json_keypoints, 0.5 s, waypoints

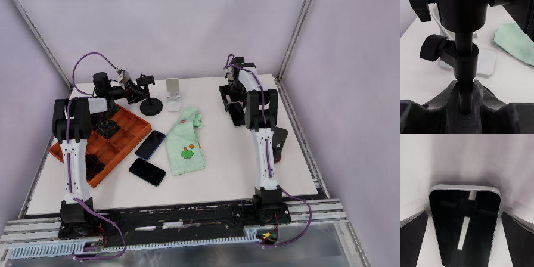R 522 -288 16, 24 4 -97, 17 -99 0, 86. L 557 132 98, 20 -98 -4, -98 -20 -1, 16. Camera -203 -71 835, 57 -4 -82, -7 -100 0
{"right": {"points": [493.2, -293.3, 132.0, 512.6, -236.0, 15.6, 530.6, -340.4, 15.4]}, "left": {"points": [533.1, 249.5, 102.9, 539.8, 128.5, 97.5, 575.0, 135.8, 97.7]}}

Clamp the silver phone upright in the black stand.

{"right": {"points": [493.9, -294.6, 131.9, 518.2, -265.0, 15.5, 526.7, -314.0, 15.4]}, "left": {"points": [533.1, 249.6, 102.9, 547.7, 130.2, 97.6, 567.3, 134.2, 97.7]}}
